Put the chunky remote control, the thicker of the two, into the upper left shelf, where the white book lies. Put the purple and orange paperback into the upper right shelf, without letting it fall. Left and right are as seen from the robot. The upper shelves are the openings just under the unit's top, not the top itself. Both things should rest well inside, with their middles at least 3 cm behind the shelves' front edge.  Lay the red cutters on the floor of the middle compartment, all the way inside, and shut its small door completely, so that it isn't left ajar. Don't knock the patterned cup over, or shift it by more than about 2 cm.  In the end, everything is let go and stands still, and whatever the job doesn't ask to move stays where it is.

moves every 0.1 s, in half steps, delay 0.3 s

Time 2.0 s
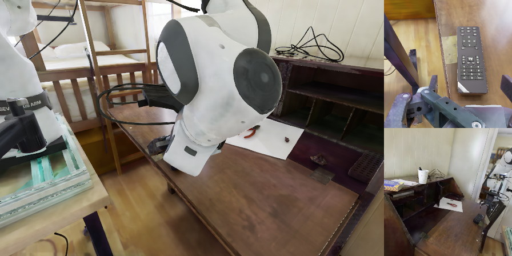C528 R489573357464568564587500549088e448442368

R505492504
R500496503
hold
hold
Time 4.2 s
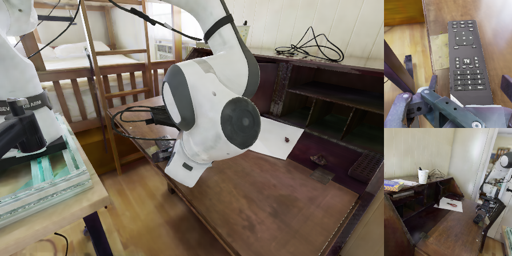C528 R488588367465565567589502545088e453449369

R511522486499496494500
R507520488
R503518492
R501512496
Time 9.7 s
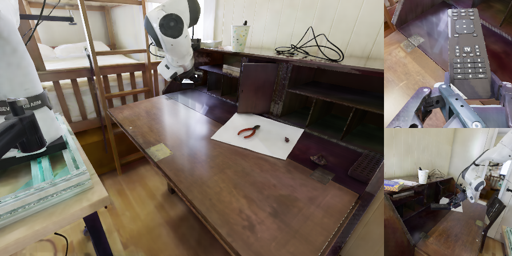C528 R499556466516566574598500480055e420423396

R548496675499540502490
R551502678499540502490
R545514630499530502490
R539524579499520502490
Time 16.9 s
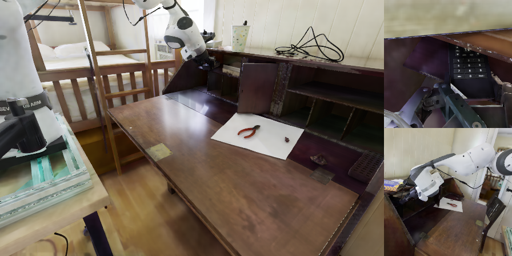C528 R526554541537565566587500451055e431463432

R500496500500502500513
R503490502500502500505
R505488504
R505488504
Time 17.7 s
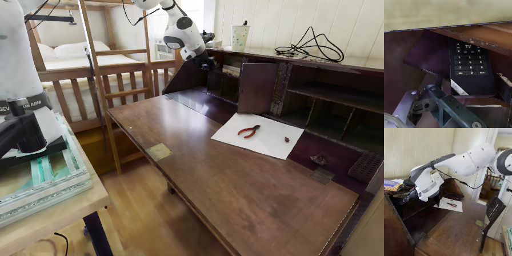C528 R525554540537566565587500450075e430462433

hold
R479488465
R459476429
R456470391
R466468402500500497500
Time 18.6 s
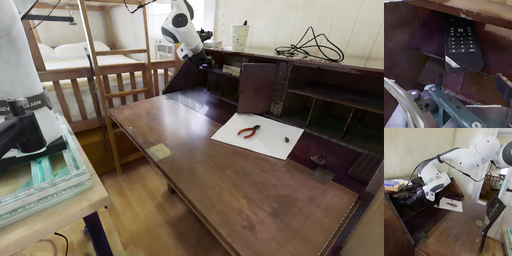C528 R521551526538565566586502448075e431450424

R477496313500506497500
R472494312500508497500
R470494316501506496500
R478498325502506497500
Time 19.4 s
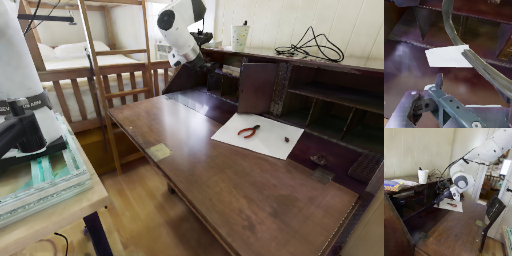C528 R519553474545565561580502439075e425430404

R553528374499506494500
R558530375498506493500
R563534374497506495500
R566540374498506496500
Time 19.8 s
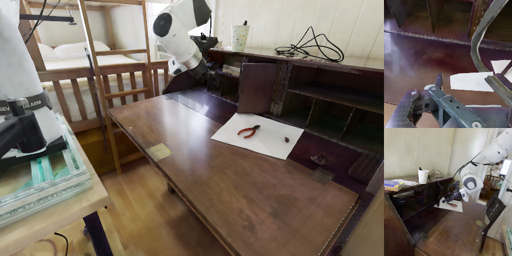C528 R525556451550564559575503434075e426427397

R571544375498508496500
R571548375498508496500
R575550376498508496500
R579550377498508496500
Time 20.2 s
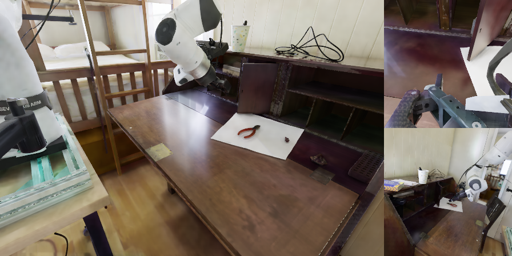C528 R533560430554562557572502430075e430428392

R584550378497508498500
R582564409497508498500
R580576441497506498500
R574596487
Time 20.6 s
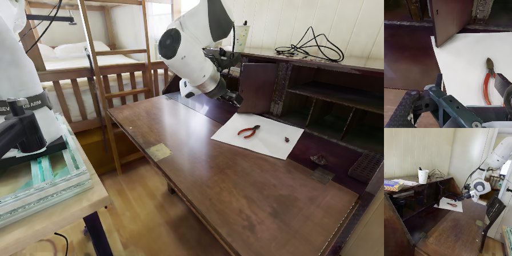C528 R541564410557561554568502426075e437432388

R570610517
R558590523
R546566519
R536538513
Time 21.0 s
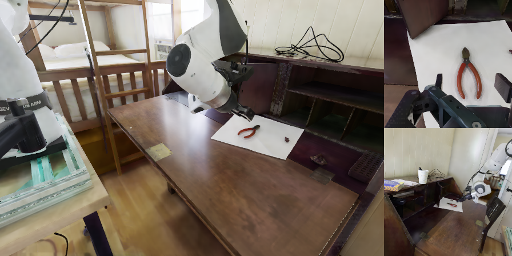C528 R548573402559561553566502425075e444439387

R532520508497500495500
R525510504497500495500
R517506501
R508504496
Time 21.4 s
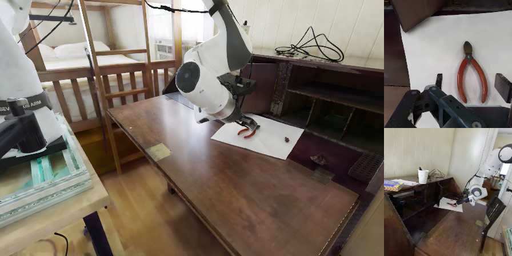C528 R551580405558562553566503425075e449445389

R502502494
R499500494
R498498496
R496498499
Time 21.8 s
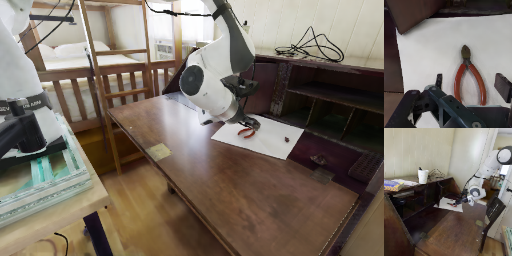C528 R554581405559561553566501425075e450448389

R496498502
R496498502
R497496500
R497496500
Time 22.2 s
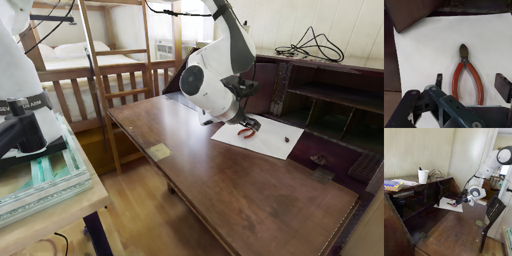C528 R554581405559561552566500425075e450448388

R497496500
R497496500
R497496500
R497496500
R497496500
R497496500
R497496500
R497498500
R496498499
R496500499
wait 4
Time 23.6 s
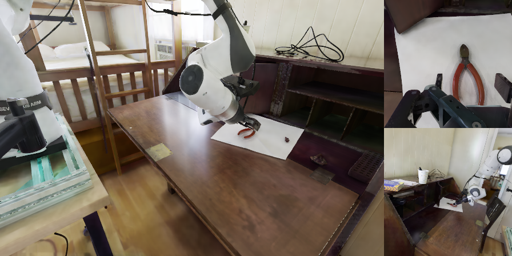C528 R554581405559561552566500425075e450447388

hold
R503506500
R506512499500502500500
R506514499
R508520499500504500500
R510526497
R510528497499504502500
R511532499
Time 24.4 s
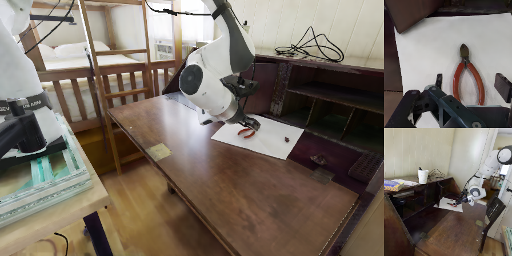C528 R554581405560561552565501424075e450447388

R513534500
R514534501
R516536502
R518538504
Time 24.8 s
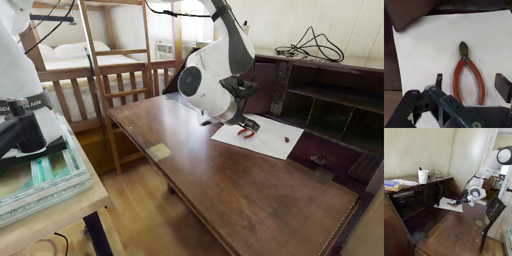C528 R553583404560562551564501423075e451448389

R519536502
R519536502
R519536502
R518534504
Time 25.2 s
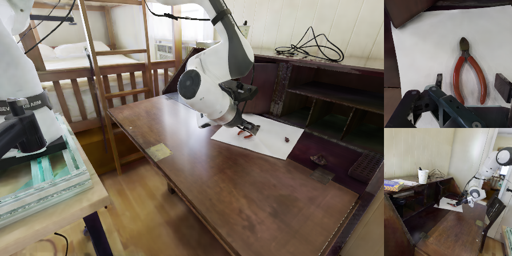C528 R553585404560562551564501423075e452449389

R518534504
R518536504
R518534504
R518536504
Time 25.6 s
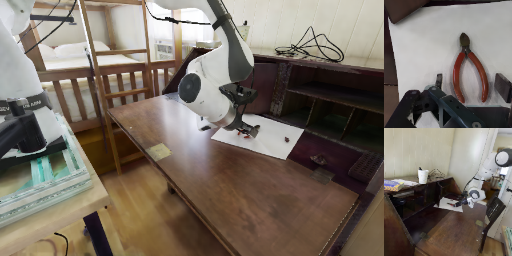C528 R553588404560562550564501423075e453451389

R518538504
R518540504
R500500500
hold
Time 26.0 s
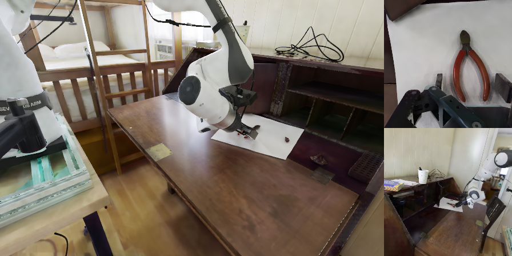C528 R553589404560562550564501423075e453452389

hold
hold
R500496500
R500492500
R500492500
R500492500
R500494500
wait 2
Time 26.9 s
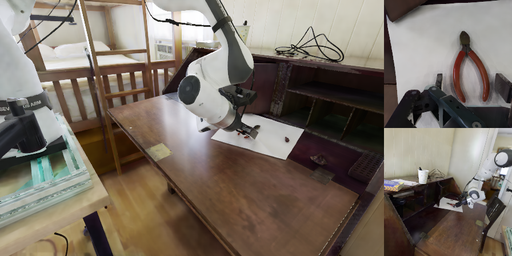C528 R553588404560562550564501423075e453452389

hold
R500498500500500500460
R500498500500500500460
R500500500500500500460
R500500500500500500460
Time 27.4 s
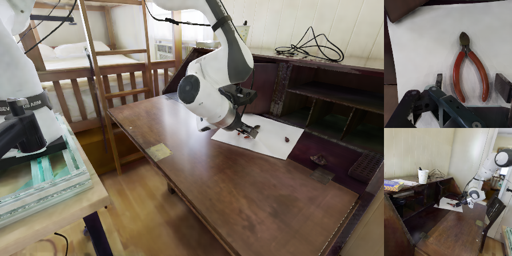C528 R553588404560562550563501423072e453451389

R500500500499500502460
R499500502499500502460
R499500502499500502460
R499500502499500502460
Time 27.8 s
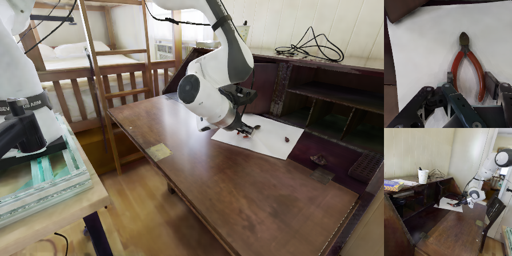C528 R553588404560562550563501423049e453451389

hold
hold
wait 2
R493476499
R484450498
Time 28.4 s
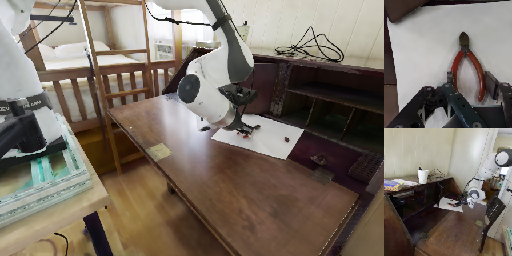C528 R553588404560562550564500423049e452451389

R456446529503502500490
R428448563505504497490
R404464600505504497490
R389478624504504495490
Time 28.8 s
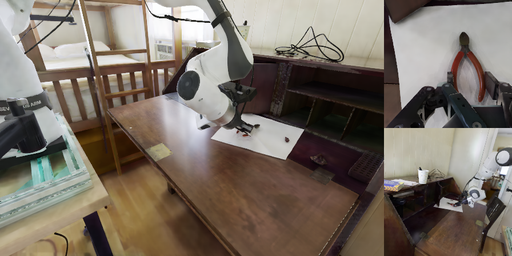C528 R552584404560563550564500423049e450448390

R389486634501504496490
R395488636501506496490
R422488627499506494490
R450488618499506494490
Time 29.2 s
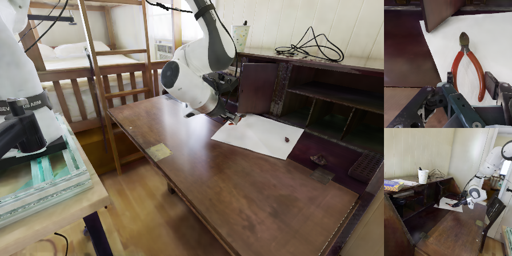C528 R537581422561561551563502422049e443441394

R511488596499506494490
R565492576499506494490
R599494532499506494490
R615506496498506496490
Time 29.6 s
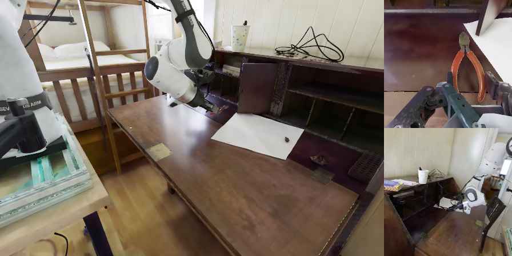C528 R524580443561560551563502422049e438438401

R606518456498506499490
R599524430e545546492
R592524415e544542486
R589522413
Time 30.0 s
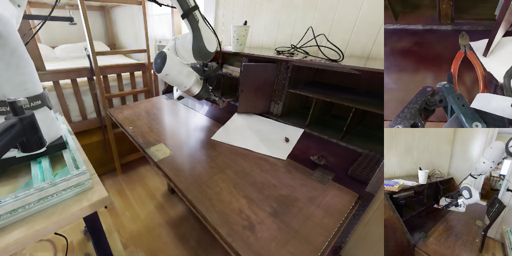C528 R535576447563559551563500422049e439440402

R588518414
R588516417
R587514418504504498490
R596510423505504497490
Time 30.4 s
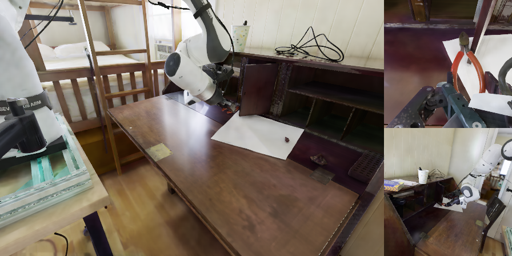C528 R545578433563561549562499422049e444443398

R580508454508502496490
R562510483508500496490
R514514537507500498490
R477516581507500498490
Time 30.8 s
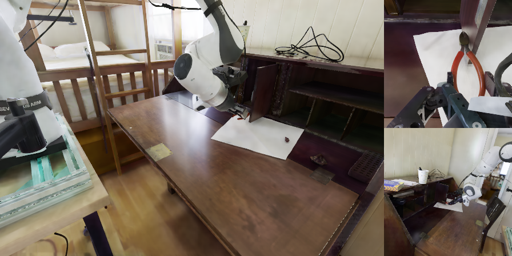C528 R552578421563562547561499421049e447445395

R452514612507500498490
R435512624
R452506584
R476500540
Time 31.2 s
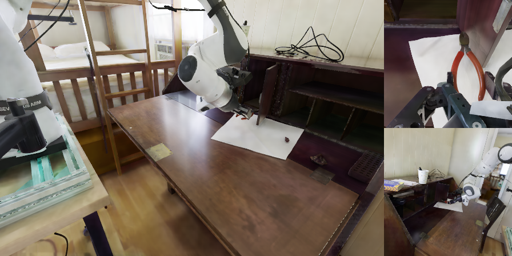C528 R553578424563560549561500421049e448446395

R499492502
R512490484498506496490
R514492483498506496490
R511492486499506494490
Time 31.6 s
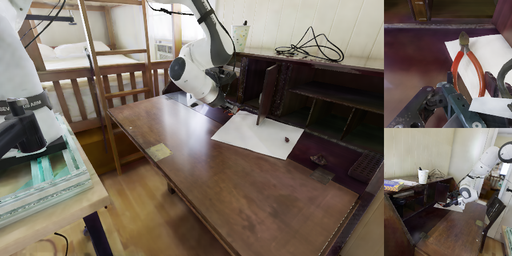C528 R545581439561560551563502422049e445446401

R509496492
R505498497
hold
hold
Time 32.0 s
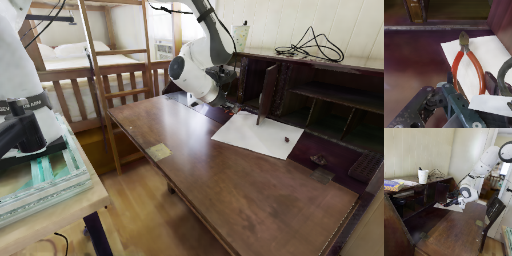C528 R546580437564559549561501420049e445446401

hold
hold
hold
hold
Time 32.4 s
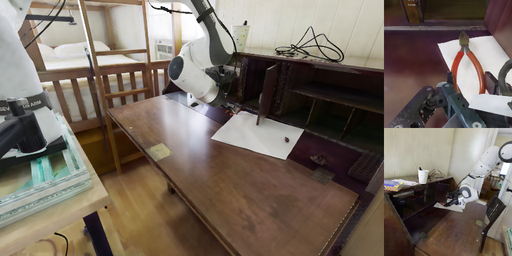C528 R546580437564559549560500420049e445446401

hold
hold
hold
hold
hold
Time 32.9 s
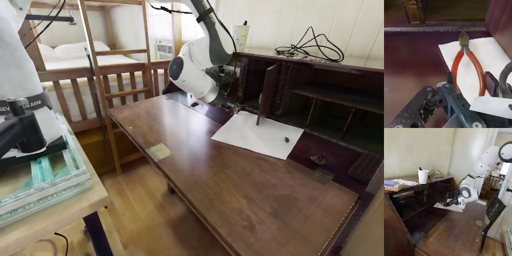C528 R546579437564559549561500420049e445446401

R526506531
R553510562
R578512582
R592520587
R597526584498502506490
R602530578497502508490
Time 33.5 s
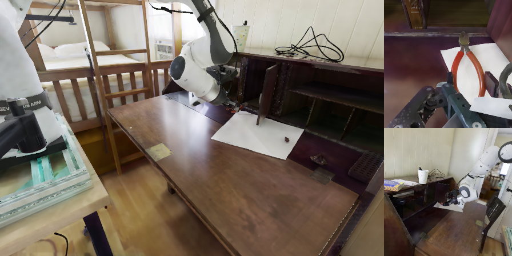C528 R550577443565557550562499421049e445448403

R604532569497502508490
R606530566498504506490
R604530562498506506490
R602530558499506504490
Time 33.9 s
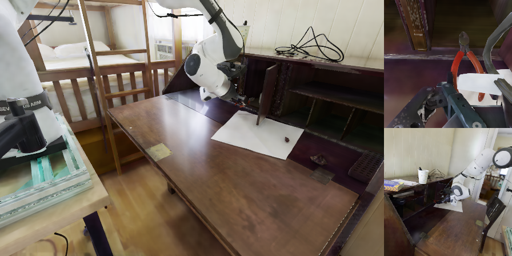C528 R562577455564557551563500422049e449457407

R602528552498508503490
R602526548499508502490
R605524545499510502490
R606522543502512501490
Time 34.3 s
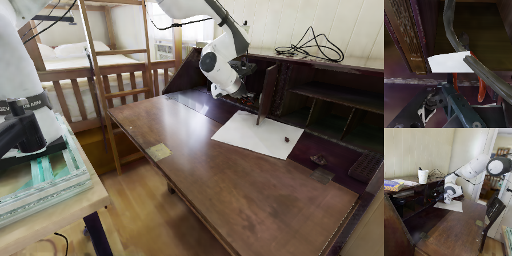C528 R573578466562559552564500423049e453470411

R589526527501512498490
R566530514501512496490
R548530504502512494490
R541526499502510494490
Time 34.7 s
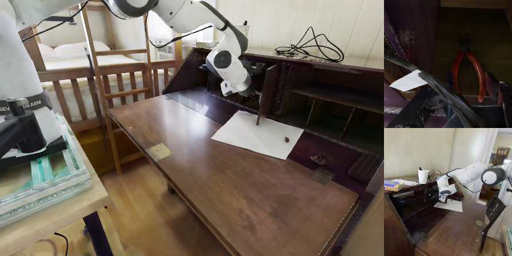C528 R584580474560561552565501424049e455485413

R535516494502510494490
R531508494501510496490
R526502493501508496490
R522504492500508497490
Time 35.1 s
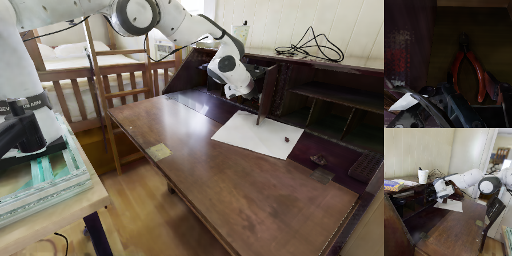C528 R587585475561560551564501423049e455495414

R517504491500508497490
R517504491500508497490
R515502491500506497490
R511502493
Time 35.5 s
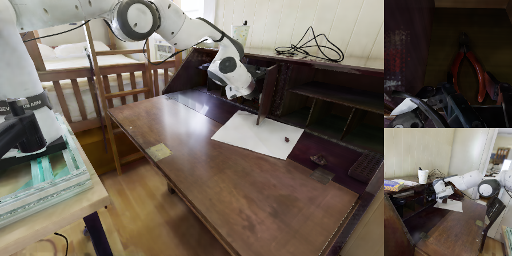C528 R589585476562560551563501422049e454499414

R507502495
R504502495
R501502496
R500502497
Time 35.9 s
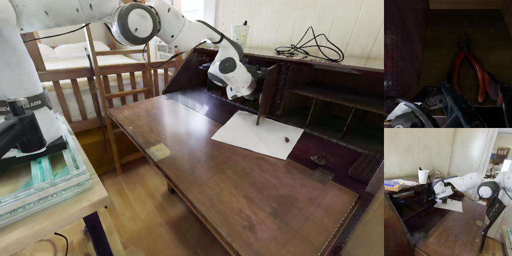C528 R590585475564559549561501421049e454501414

R498502496
R498502496
R498502496500500500514
R498502496500500500514
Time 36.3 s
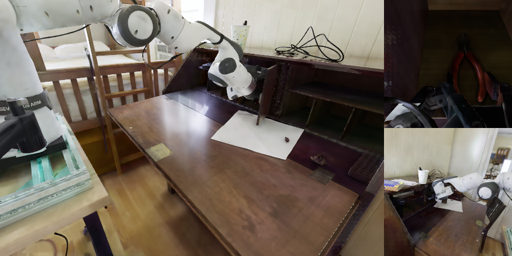C528 R591585475564559549561500420049e454502414

R497502498500500500514
R497500500500498500507
R498498503
R498498503
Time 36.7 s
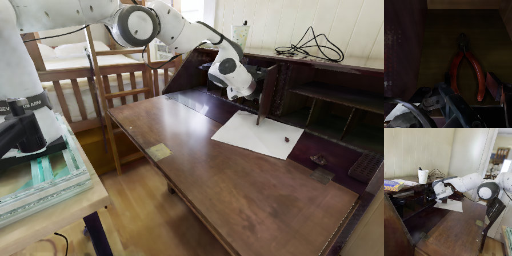C528 R591585474564559549560500420063e454502414

R498498503
R498498503
R498498503
R498498503
R498498503
R485482493
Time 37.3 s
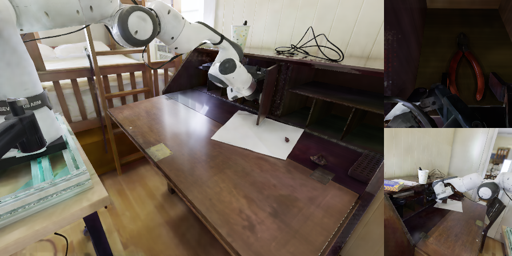C528 R591585474564559549561500421062e454502414

R471466485
R450460463
R442458457
R416456436
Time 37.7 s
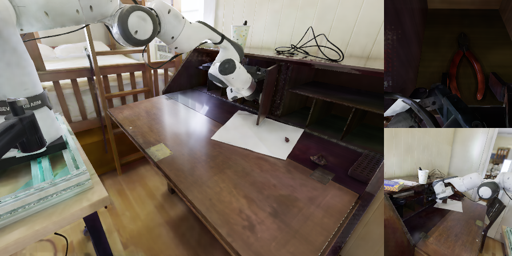C528 R590585474564558550561500421062e455498413

R424464445
R399464428
R380458413
R358452393
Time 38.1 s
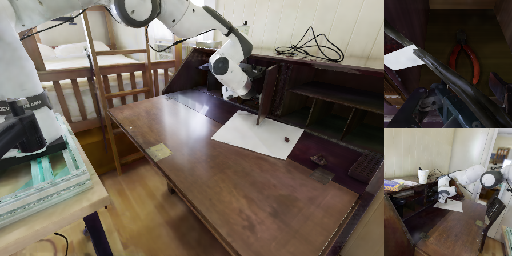C528 R583581469565557549560500420062e456485410

R347442371
R343434361
R336434356
R371434360500484503500
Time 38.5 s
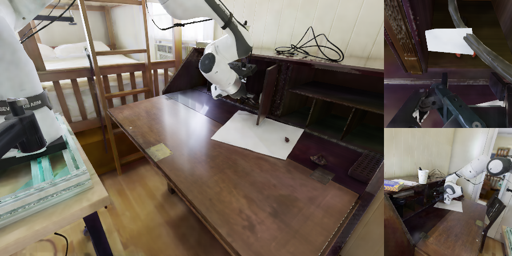C528 R567577458564558550561499421062e452462404

R411440387500478503500
R445438385502462504500
R464452413502466507500
R507460407504472508500
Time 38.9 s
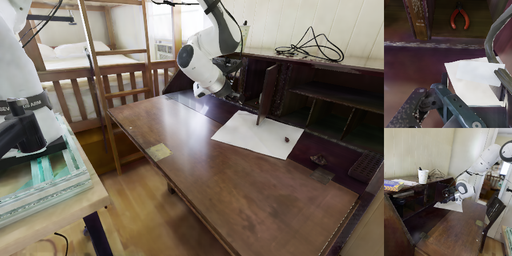C528 R549571440561560552566497425062e445443396

R545466398503478510500
R590474390504488508500
R626480383504496508500
R650490381502502507500
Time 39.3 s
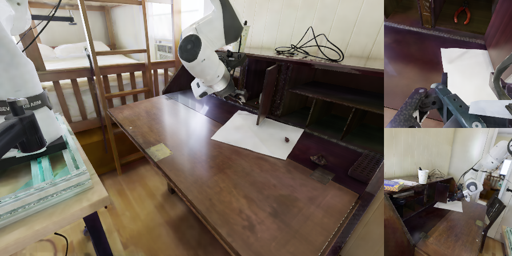C528 R547565427550561562579497439062e443437386

R660504384502504507500
R621516417501504508500
R580524451501504508500
R546524478501502508500
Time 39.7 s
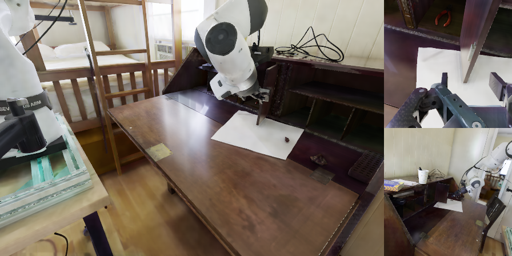C528 R564559410548560564581497442062e446441381

R527518491501502508500
R520510490499502507500
R519506489499502507500
R514506488499504507500
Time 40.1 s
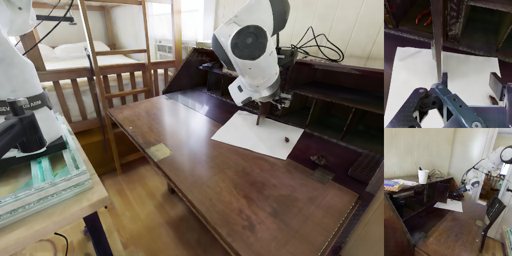C528 R572561405548560564581498441062e451447379

R510506490501504506500
R504506495
hold
hold
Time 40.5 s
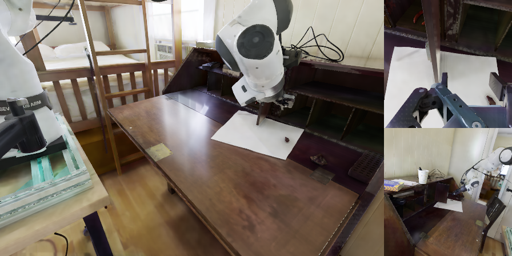C528 R574561404547561564581499441062e452448379

hold
hold
hold
hold
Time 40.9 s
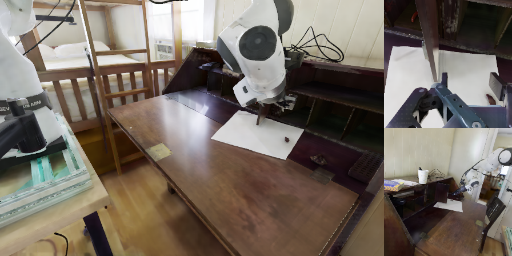C528 R574562404547562563580500440062e453449379

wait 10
R513496523500500500460
R524498547500500500460
R538498568500500500460
R548504581499500502460
R556514580497502500460
